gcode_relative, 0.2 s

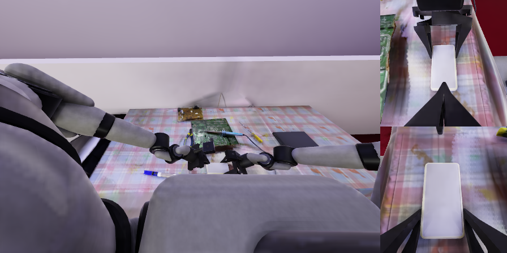R 282 -107 19, -1 70 -71, 100 0 -1, 58. L 281 -17 79, -1 -75 -67, -100 2 0, 0. Base. Camera 60 60 547, 69 1 -72, 1 -100 0

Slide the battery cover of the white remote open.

T1 G91 G1 X-0.4 Y0.9 Z-0.9 A0.2 B-0.1 C0.1 S41.7
